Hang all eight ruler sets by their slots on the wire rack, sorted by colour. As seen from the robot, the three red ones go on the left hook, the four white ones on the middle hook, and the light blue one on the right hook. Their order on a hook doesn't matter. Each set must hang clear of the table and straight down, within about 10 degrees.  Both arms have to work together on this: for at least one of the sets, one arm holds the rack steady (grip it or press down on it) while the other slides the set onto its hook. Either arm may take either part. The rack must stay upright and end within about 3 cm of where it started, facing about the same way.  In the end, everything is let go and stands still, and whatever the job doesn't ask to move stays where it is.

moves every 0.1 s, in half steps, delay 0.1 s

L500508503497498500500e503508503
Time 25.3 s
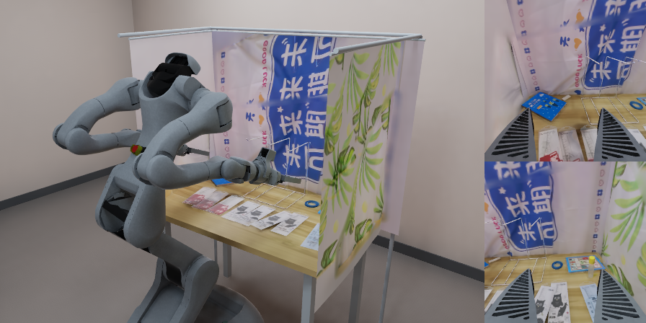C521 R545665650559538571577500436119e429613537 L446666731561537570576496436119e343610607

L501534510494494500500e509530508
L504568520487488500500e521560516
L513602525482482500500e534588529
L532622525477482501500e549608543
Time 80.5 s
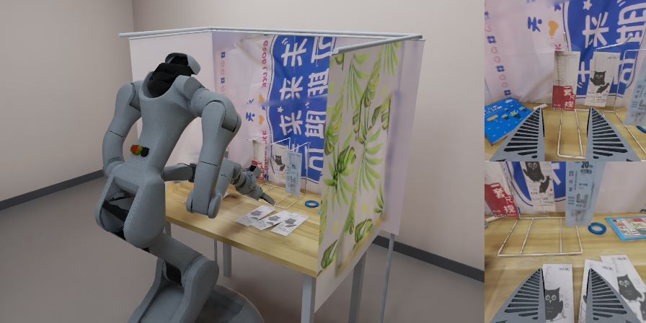C521 R527717700548568556578497438080e457655572 L495692740556526578582494443082e371655641

R492528528488500510500 L401554534473492515500
R500524518491500508500 L401554534473492515500
R503518513494500508500 L403554534472492516500
R502516509495502507500 L406552534472492516500
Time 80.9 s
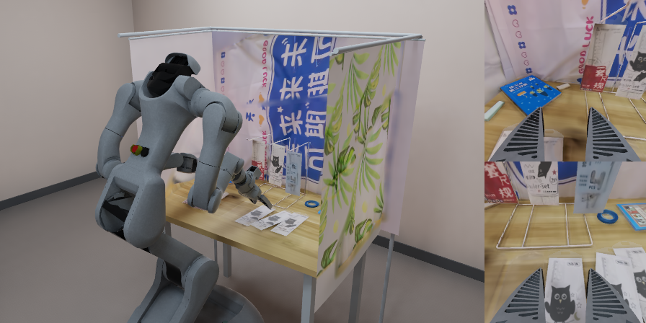C521 R525724704543576550578497438080e457656585 L474703748547546575586492450082e365652639

R504510507 L418556533472492516500
R502506506497500503500 L430560532472494516500
R504500505 L458556522475498513500
R502496506 L480550517478500511500
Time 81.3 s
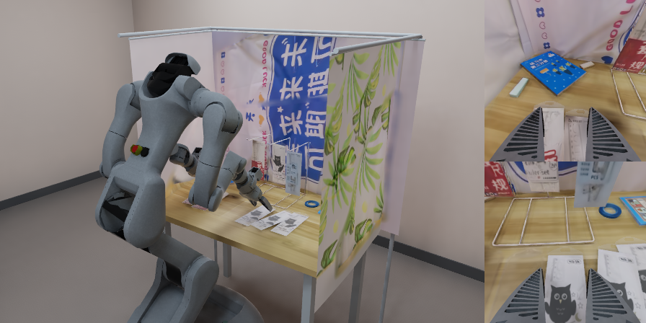C521 R525727704541578547578497437080e458656588 L457715755537565566590493457082e368654642

R502496506 L496544508481500508500
R503498503e515506496 L502536506485500507500
R503498503e516506494 L503526503488500505500
R507496502 L500518503493500504500e505504527
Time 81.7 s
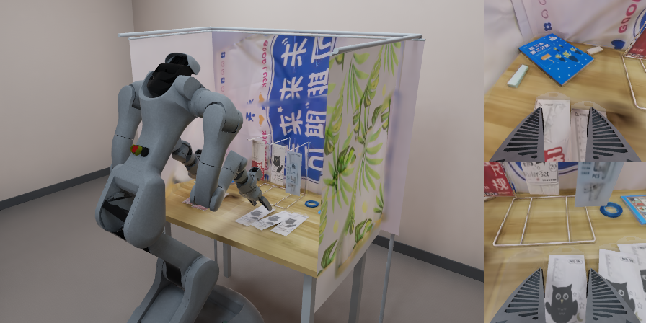C521 R525727704540579547578497437080e459657589 L456723757534574558590492458082e374657650

R500496506 L498510501e495500519
R498498504 L494506502
L497504500
L499504498
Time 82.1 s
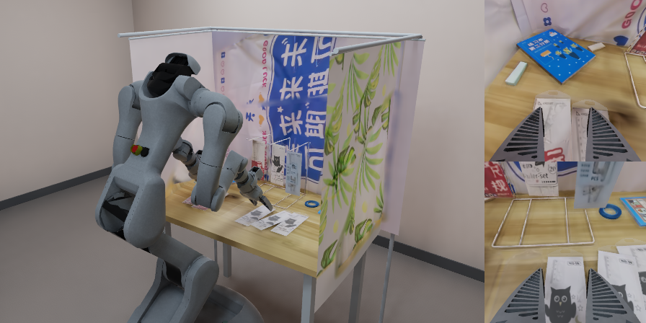C521 R525727705541578547578497437080e459657589 L456724758533576556590492458082e374658652

hold
hold
hold
hold
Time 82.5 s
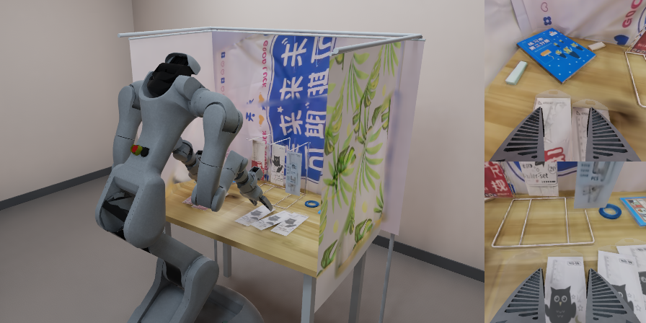C521 R525727705541578547578497437080e460657589 L456725758533576556590492458082e374658653

R498504501
R500508503498498501500
R501510502
R503510500
R503512497
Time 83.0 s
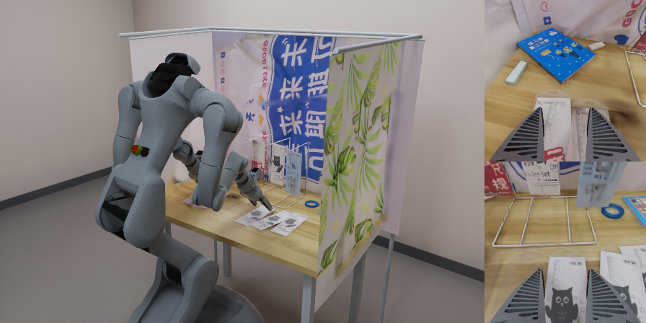C521 R525728706540579547579497438080e460657589 L456725758533576556590492458082e374658653

R504508499
R504506499
R503504497e514504498
R503504497e514506498
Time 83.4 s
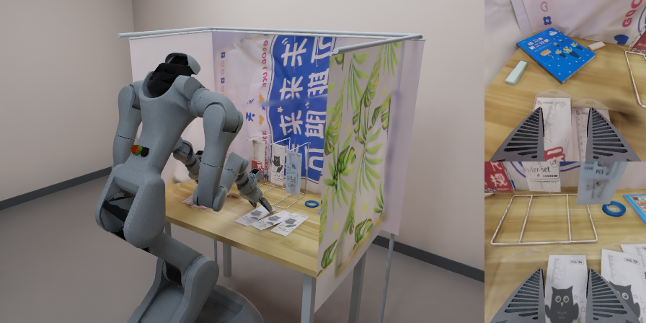C521 R525730706540579547579497438080e461657589 L456725758533576556590492458082e374658653

R506502498
R501502502
R500502500
R500504500
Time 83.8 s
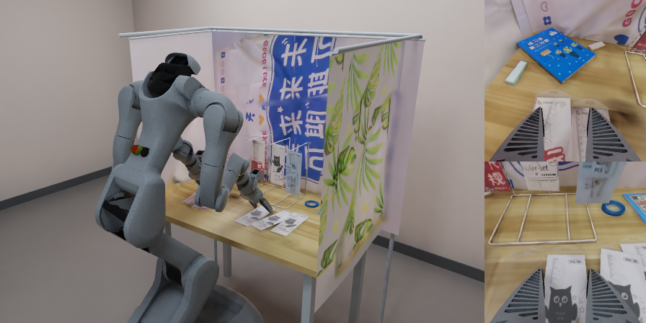C521 R525730705540579547578497438080e463658588 L456725758533576556590492458082e374658653

R500500500
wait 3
R499502498
R499504498
R499502498500500500495
R499502498500500500495
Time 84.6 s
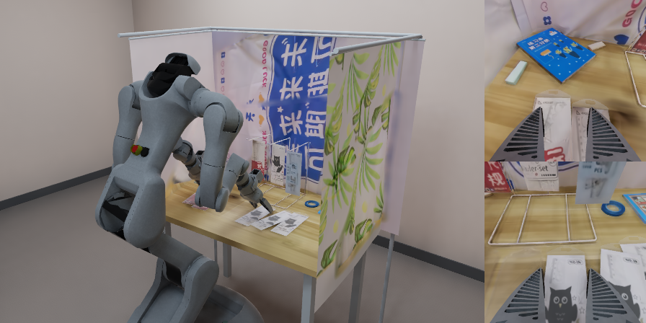C521 R525730706540579547578497438079e463658588 L456725758533576556590492458082e374658653

R497502497500500500494
R499502496500500500494
R499502496500500500494
R499502496500500500494
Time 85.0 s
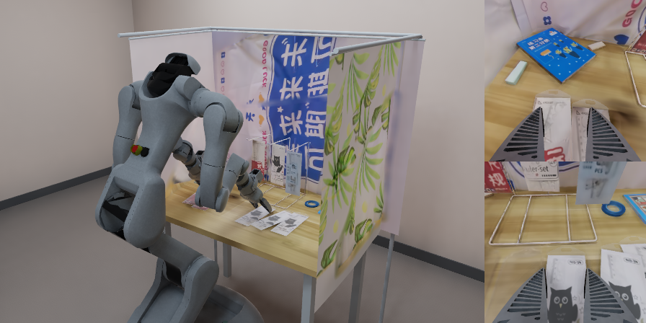C521 R525730706540579547578497438070e463658588 L456725758533576556590492458082e374658653

R497502497500500500494
R497502497500500500494
R497492497500500500495
R499482498500500500495
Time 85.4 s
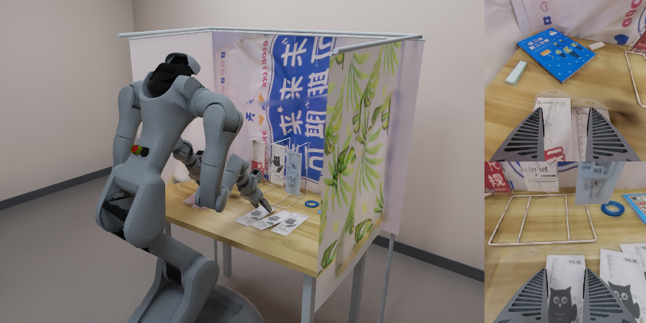C521 R525730705540578547578497438067e463658588 L456725758533576556590492458082e374658653

R509480514500496500507
R520482527498490501500
R536486540500486500500e564514533
R544492546499484498500e577514532
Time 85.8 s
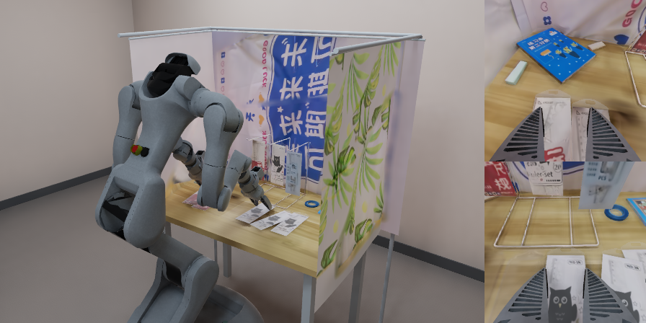C521 R526727708537579549581498442067e466659590 L456725758533576556590492458082e374658653

R542498538500488497500
R534498529500492497500
R520500515
R512498508
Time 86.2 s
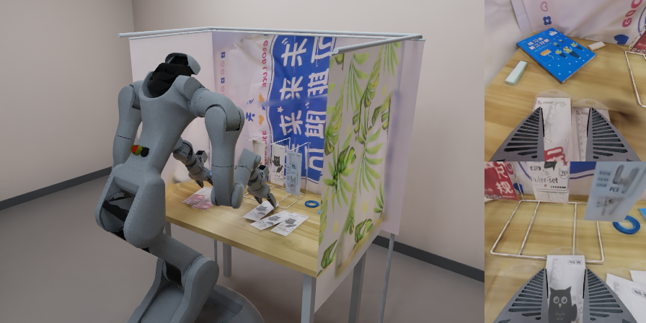C521 R531728714533579551586497448067e476660594 L456725758533576556590492458082e374658653

R505500503
R505498503
R504496505
R504494505
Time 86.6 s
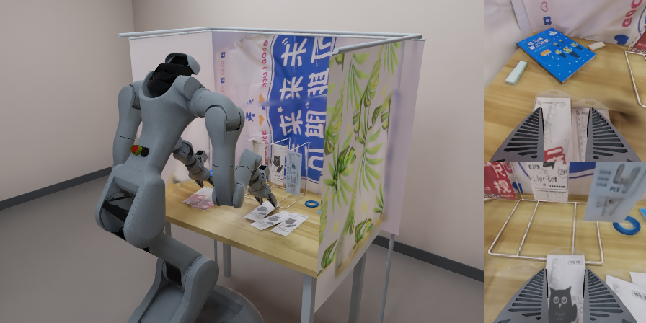C521 R532729714533580551586497449067e477661595 L456725758533576556590492458082e374658653

R504494505
R504496505
R504498502
hold
hold
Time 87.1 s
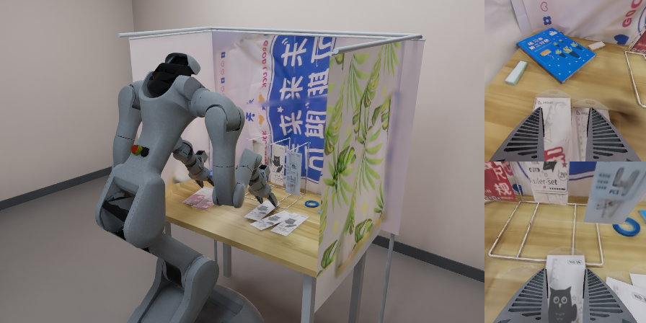C521 R532728715533579551586497449067e477661595 L456725758533576556590492458082e374658653

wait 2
R500502500500500500514
R500506500500500500511
R500510500500500500506
R500512500
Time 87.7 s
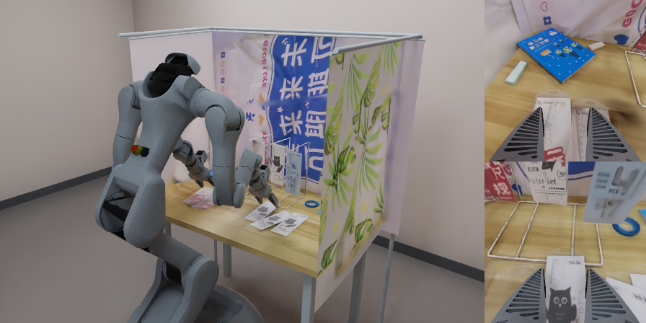C521 R533729715533579551586497448076e477661595 L456725758533576556590492458082e374658653

R499510498
R497506500
R496504498500500500495
R496502498500500500495e512502493
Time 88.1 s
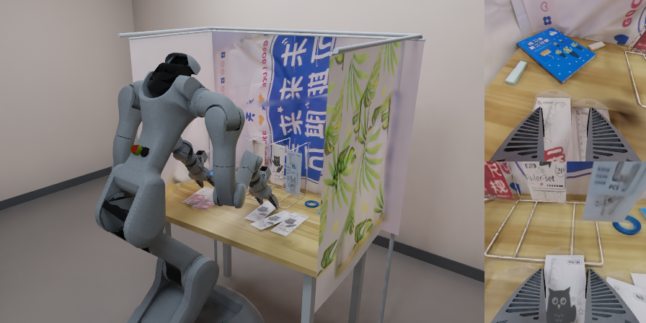C521 R533730715534579551585497448075e478661595 L456725758533576556590492458082e374658653

R496502498500500500494e515502493
R500502497499500498494
R497482497503498495494
R493462495509498492495
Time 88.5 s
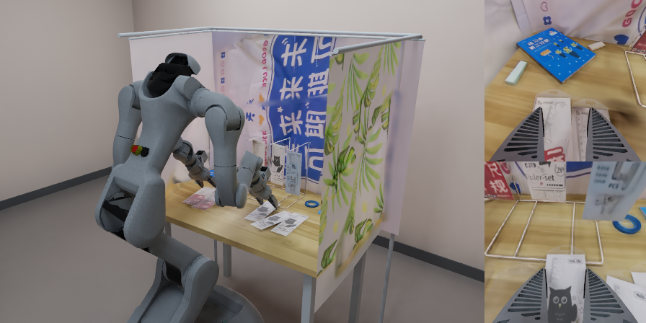C521 R533729715534579552585497448069e479661592 L456725758533576556590492458082e374658653

R488442495521500488495
R483430496528502484507
R478426495533500480500
R476426497536500478500
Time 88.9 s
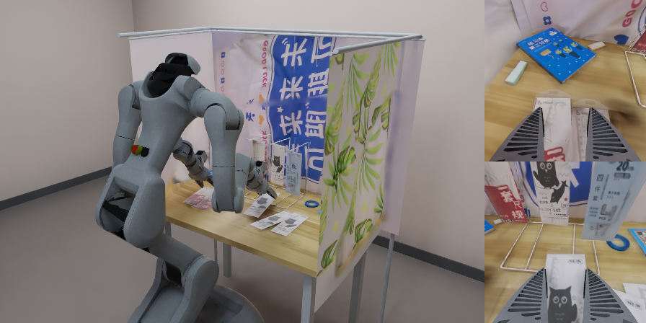C521 R531715716541565564585497448069e476661581 L456725758533576556590492458082e374658653

R475428495536502478500
R475428495537502479500
R476430497537502479500
R477434498537500479500
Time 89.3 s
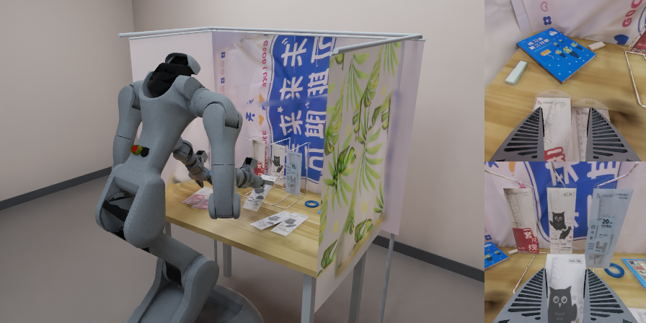C521 R527697717551537578584497447069e474658565 L456725758533576556590492458082e374658653

R480432498539502478500
R482430497539502478500
R487430503537502479500
R498426510539502478500e498512541
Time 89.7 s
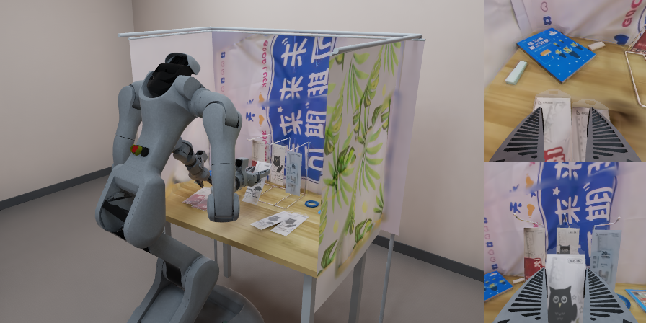C521 R522682718554506584584496446069e473657562 L456725758533576556590492458082e374658653

R510436518536502480500e504514557
R520448520531504487500
R527458519524504491500
R523468518518502493500
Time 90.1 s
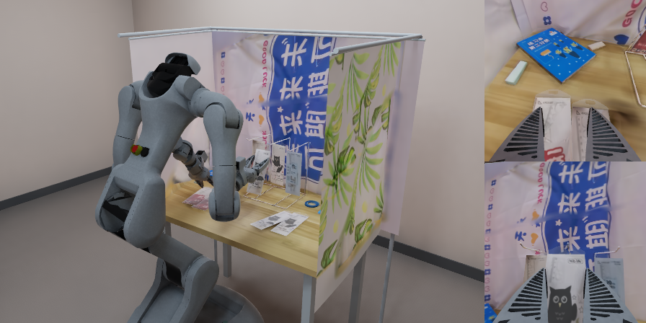C521 R522669722553479582584497445069e474660572 L456725758533576556590492458082e374658653

R516486507510502497500
R513496500
R509500495
R509502495
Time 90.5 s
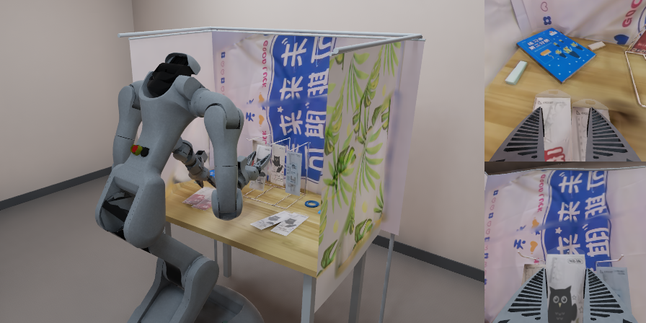C521 R523666724552473581584497445069e475661578 L456725758533576556590492458082e374658653

R508502494
R509502492
R509502495
R506502498
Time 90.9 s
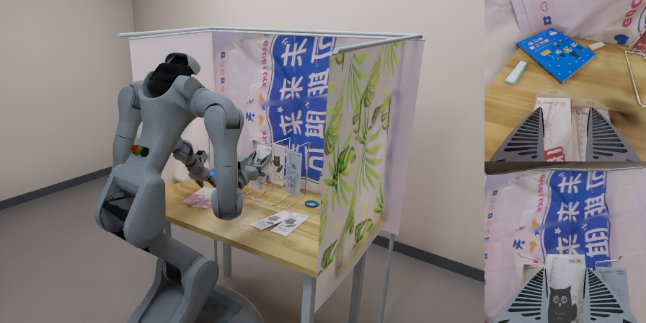C521 R524666723553473580583498445069e476661578 L456725758533576556590492458082e374658653

hold
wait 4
R504502507
R507502515
R507502515
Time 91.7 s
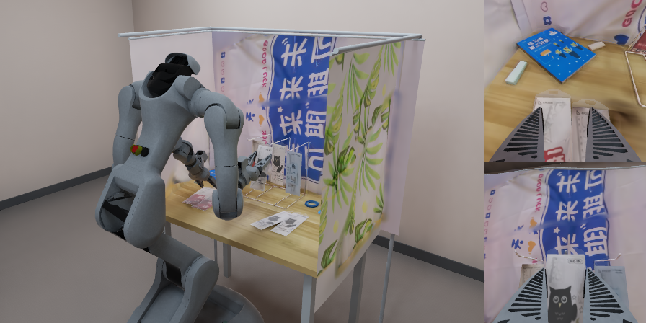C521 R525667724553473580583498444069e476661578 L456725758533576556590492458082e374658653

R504504515
R506506513
R506506513
R506506513
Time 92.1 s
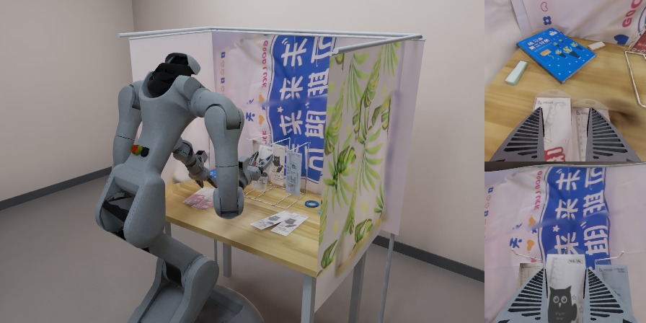C521 R526668726554473580583498444069e477661581 L456725758533576556590492458082e374658653

R506508513
R506508513
R506508513
R506508513
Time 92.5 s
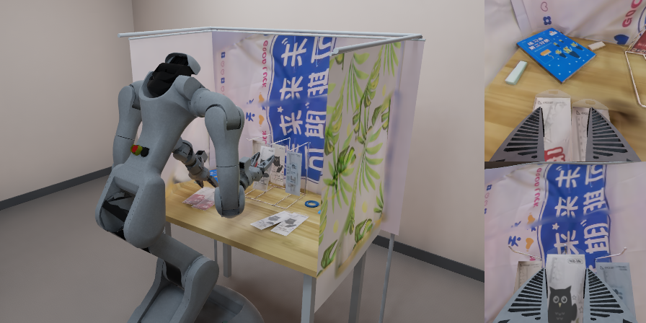C521 R528669728554473580583498444069e478661585 L456725758533576556590492458082e374658653

R506508513
R511506519
R516502528
R525500539
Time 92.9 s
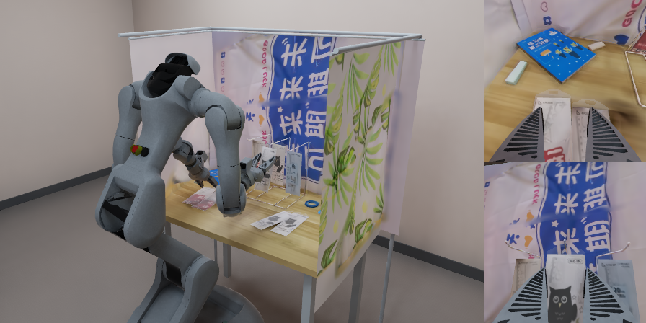C521 R530671731554473580583498444069e479661589 L456725758533576556590492458082e374658653

R530500545
R528500542
R525498536
R514498520
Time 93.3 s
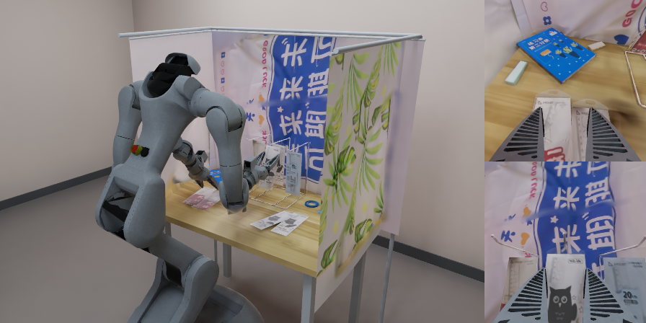C521 R535672739553473580583498444069e481661597 L456725758533576556590492458082e374658653

R506496508
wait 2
L500504500
L500508500497500503500
L500510500
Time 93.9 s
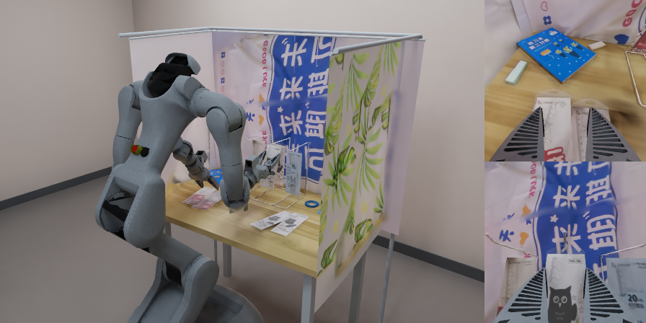C521 R536672741553473580583498444069e482660600 L456725758532576556590493458082e374658653

L502512499
L499514498
L500508500e486496512
L500504500e485496513
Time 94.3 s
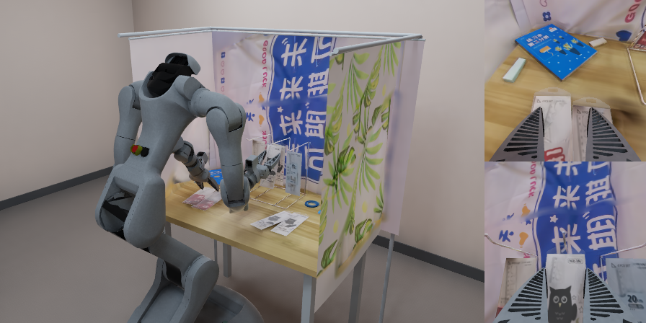C521 R536671741553473580583498444069e482660600 L456727758532577555590493458082e375658654

L496504501
L497506500
L500506497
L500506497
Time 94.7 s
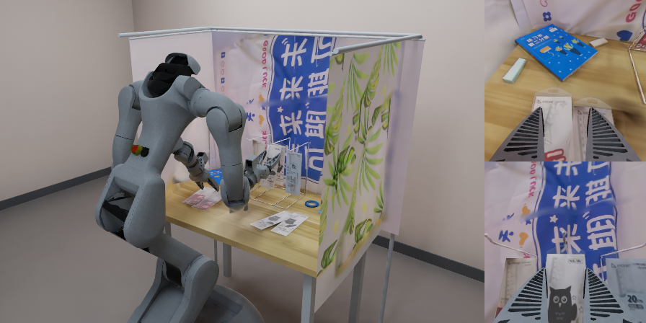C521 R536671741553473580583498444069e482660600 L456728758532577555590493458082e373658655

L500504497
L497504497
L499504496e485496510
L500506497e483494511
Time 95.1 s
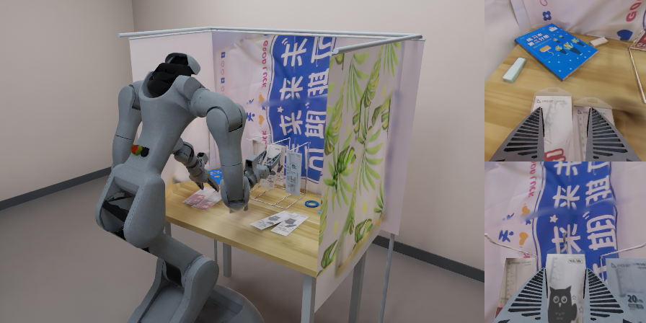C521 R536671741553473580583498444069e482660600 L456728758532577555590493458082e373658656

L496506501
L497506500
L497506497
L500500500
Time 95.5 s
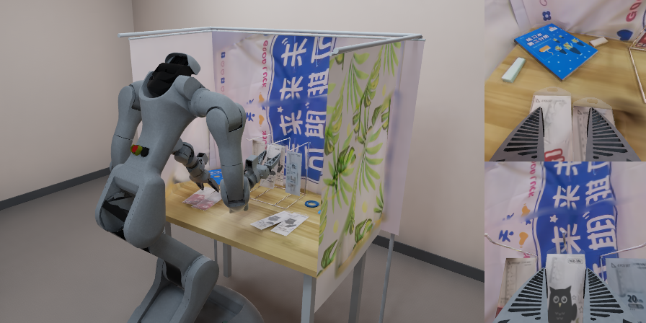C521 R536671741553473580583498444069e482660600 L456729758532577556590493458082e371657657

hold
hold
hold
hold
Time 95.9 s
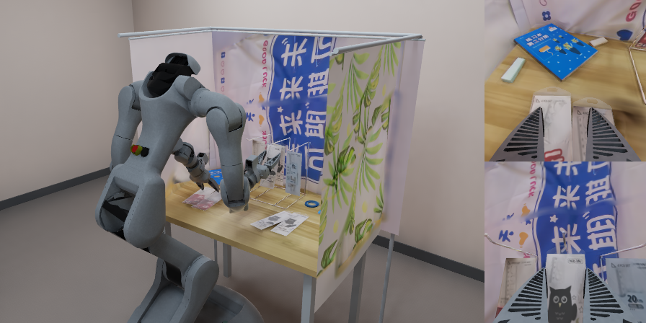C521 R536671741553473580583498444069e482660600 L456729758532577555590493458082e371657657

L497506500
L497512500
L491510502
L483510501
L476510499
L472510500
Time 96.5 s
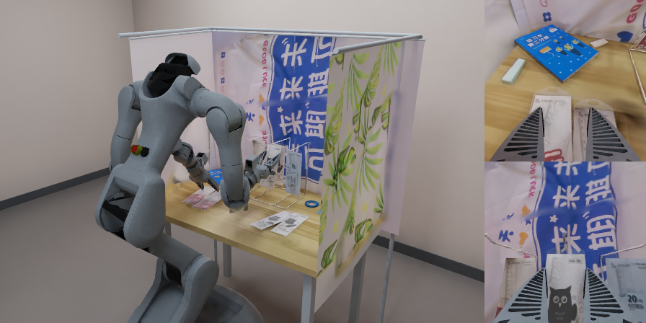C521 R536671741553473580583498444069e482660600 L456729760533576556590492458082e370657658

L470510499
L467510499e471488503
L476500497e478490505
L480490498
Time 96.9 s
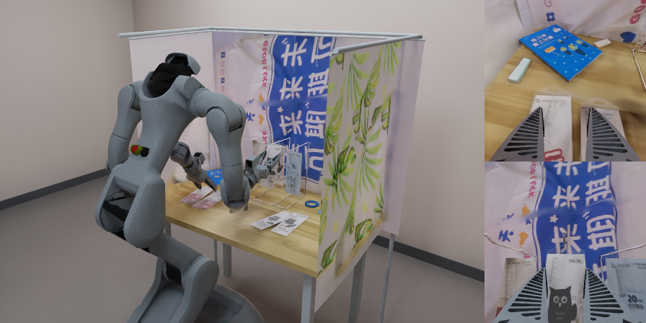C521 R536671741553473580583498444069e482660600 L452729760533576555590492458082e367655658

L478488505502500506500
L476486515506500508500
L473494518505500509500
L473500518502500506500
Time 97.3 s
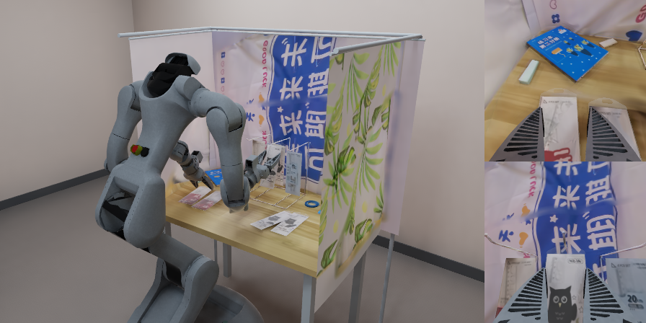C521 R536671741553473580583498444069e482660600 L448727762530577557591496458082e365654659

L482500513e483490514
L494500505e486492512
L497500503
hold
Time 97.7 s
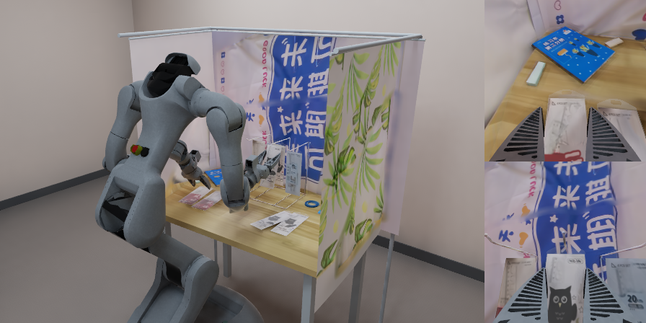C521 R536671741553473580583498444069e482660600 L445726764528577557591498458082e363653661

hold
hold
L500504497
L500508494
L499510493498502501500
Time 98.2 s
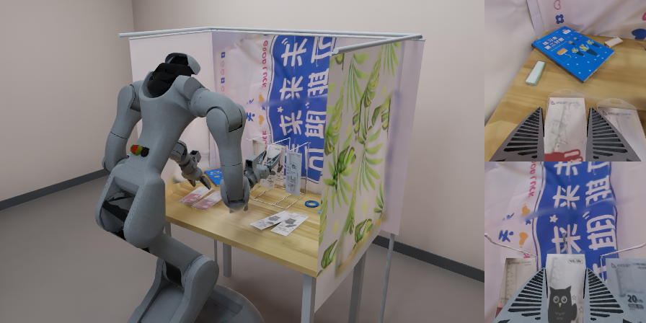C521 R537671741553473580583498444069e482660600 L445727763528577557591498458082e363653661

L497508497
L499508498
L500510497
L500508500e488494510
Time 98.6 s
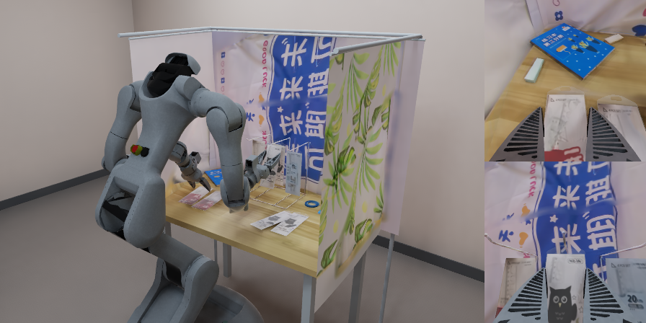C521 R537671741553473580583498444069e482660600 L445729763528578557590498457082e362653661

L500504500e489492512
L497502503
L498502501
L500504500
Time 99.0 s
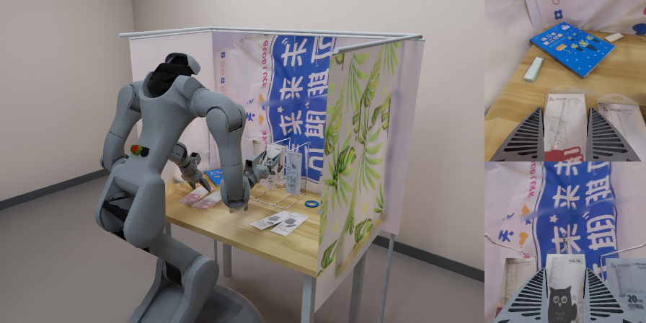C521 R537671741553473580583498444069e482660600 L445730763528577557590499457082e361652662

hold
L500502500
L500502500
L502504499
L503504500
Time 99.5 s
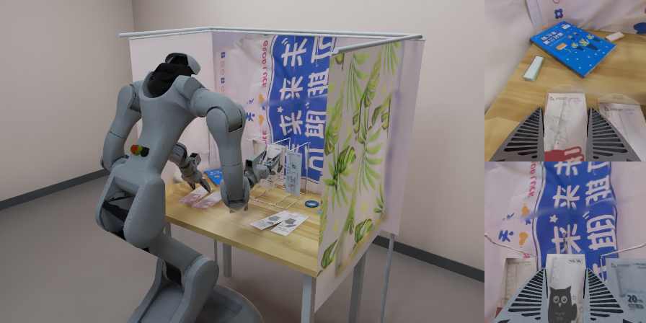C521 R537671741553473580583498444069e482660600 L445730763528577557590498457082e361652663

L500500500
L500500500
hold
hold
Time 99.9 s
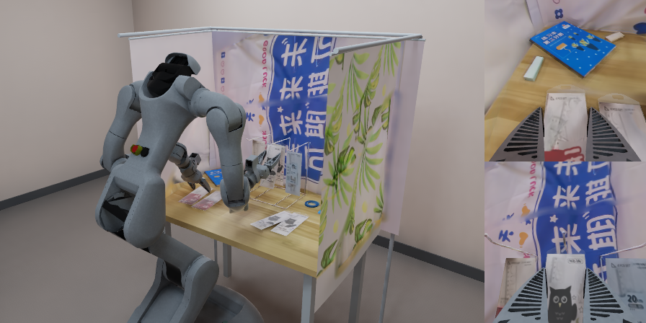C521 R537671741553473580583498444069e482660600 L444730763528577557590498457082e361652663

hold
R499502498500500500518 L502498499
R499504498500500500518 L500500500
R485510479491500505512 L500500500500500500495
R469514460485500510500 L499500498500500500495
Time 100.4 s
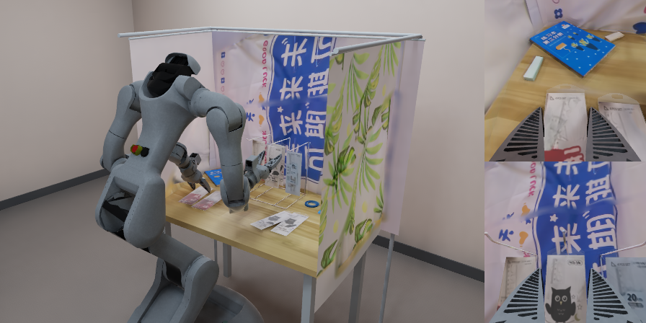C521 R536671741553474580583498444084e481660597 L445730762528578557590499457081e361652663

R455538425471502519500 L499500498500500500494
R451550405462502524500 L499500498500500500494
R470566392458506528500 L497502497500500500494
R492574394461510528500 L497502497500500500494
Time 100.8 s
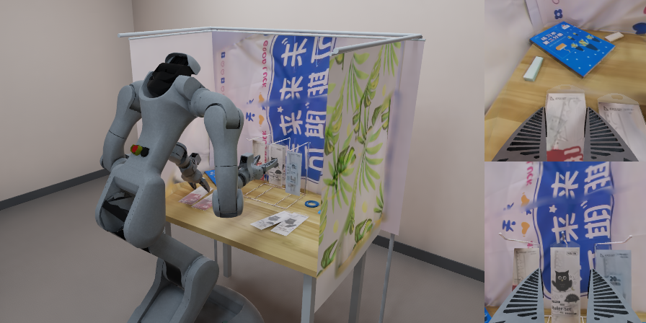C521 R530676728557496582582499443085e475660575 L445730762528578557590499457071e361652662

R519580401462516527495e451474432 L499502498500500500494
R535580405463518528495e451478460 L499500498500500500495
R538582405465520530500 L499490498500500500495
R538578408465520527500 L499478498500500500507
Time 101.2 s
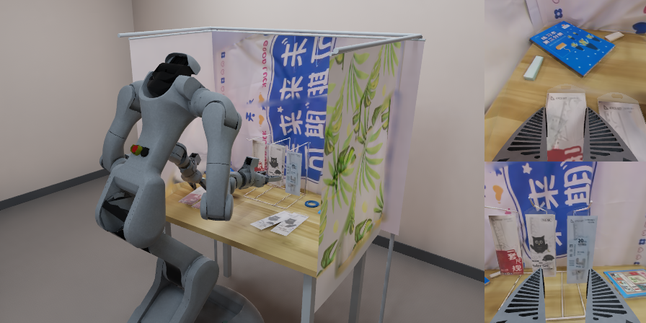C521 R536691709563528572575498434080e467656562 L444730762528578557590498457070e361652662

R541578408465520527500 L515472493
R542574410465520527500 L531472487500504500500e505502512
R536574425467516525500 L553482479502506499500e510504518
R529574441469514526500 L557492478503508500500
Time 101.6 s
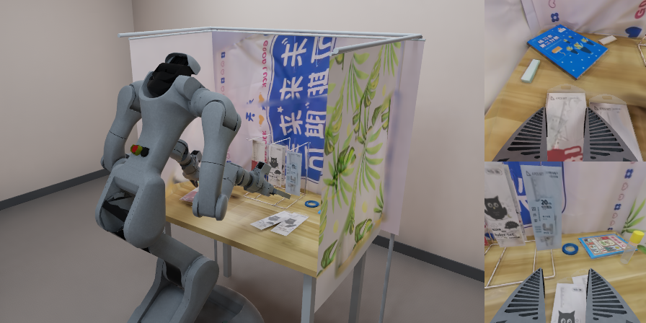C521 R546707691564556552566494425080e462656566 L448726759529578556590498456070e362653663

R523562465477510522500e488508578 L564494477502508499500
R516554484483506520500e493506579 L564494480502508499500
R507546496486504517500 L564496477500508500500
R505536503489502515500 L563498476501508502500
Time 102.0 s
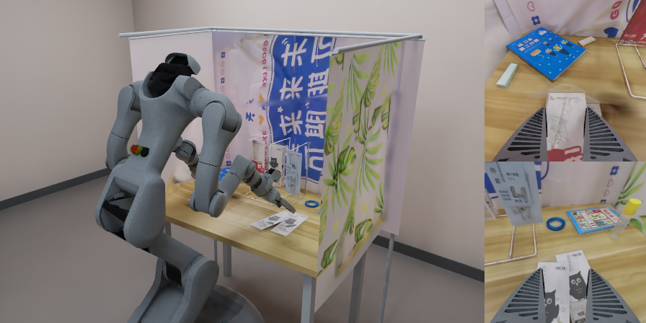C521 R551720683558572538562491422080e461657579 L461725754533577554587498450070e367655665

R502524506492500509500 L564498477501508502500
R503516503495500504500 L563498476500506500500
R501510502 L562496477500506500500
R500504500 L565498474500508500500
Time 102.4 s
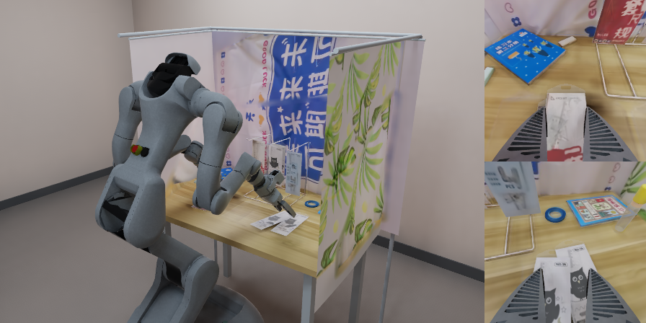C521 R552725684553577534563491422080e462658586 L474725748535578552584498446070e374657667

L564498477500508500500
L564498477500508500500
L564496477503508500500
L563496476503508500500
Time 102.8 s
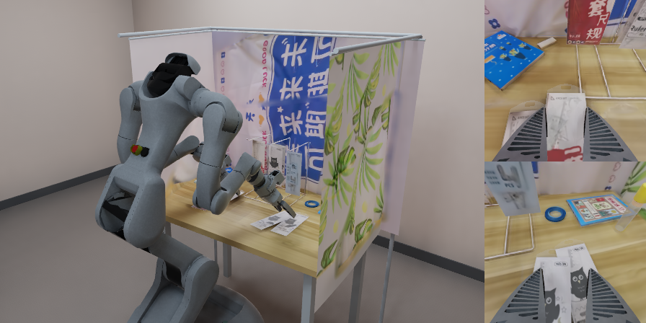C521 R552725684553577534562491422080e462658586 L487725742538578550581498441070e382659669

L564498477500506500500
L566500479500506500500
L547504487
L526508497502502499500
